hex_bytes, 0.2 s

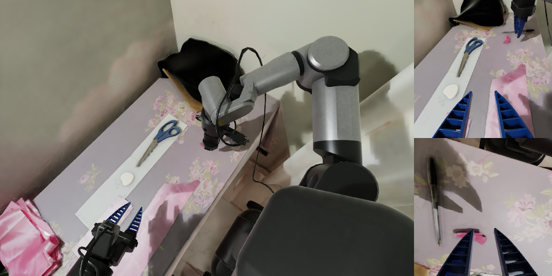R 29 709 282, 3 100 -3, -35 -2 -93, 33. L -218 621 34, 28 47 84, 93 8 -36, 35. Camera 757, 1 92 40, 100 -1 0

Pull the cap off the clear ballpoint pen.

8D473981F80F85E844B0A8578798FA6CB7B0879AB3
